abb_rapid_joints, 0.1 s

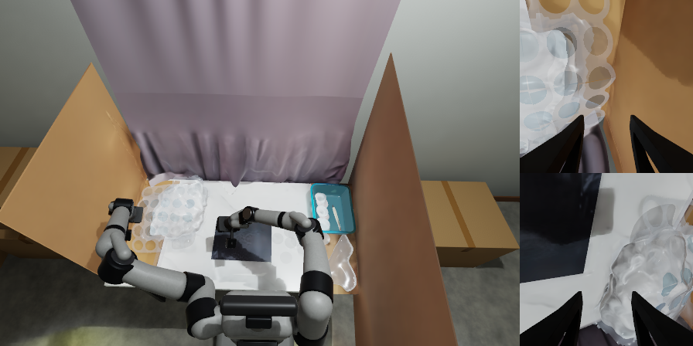R joints -69 2 -94 -69 -42 -20 -21, 413 170 154, 12 50 -86, -20 86 47, 43. L joints 26 131 18 -95 -71 -42 3, 420 561 246, 26 28 -92, -7 96 27, 40. Camera -103 13 1387, 56 -2 -83, 0 -100 2
T_ROB_R: MoveAbsJ [-69.3,1.7,-93.6,-68.6,-42.0,-20.5,-21.0], vmax, fine, tool0;
T_ROB_R: g_MoveTo 42.9;
T_ROB_L: MoveAbsJ [26.4,131.4,17.6,-94.9,-71.1,-42.5,2.7], vmax, fine, tool0;
T_ROB_L: g_MoveTo 40.0;

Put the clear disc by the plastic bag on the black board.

T_ROB_R: MoveAbsJ [-71.5,4.9,-97.0,-71.1,-42.2,-20.7,-19.4], vmax, fine, tool0;
T_ROB_R: g_MoveTo 44.6;
T_ROB_L: MoveAbsJ [20.3,129.0,13.8,-98.4,-72.3,-42.9,3.3], vmax, fine, tool0;
T_ROB_L: g_MoveTo 40.2;
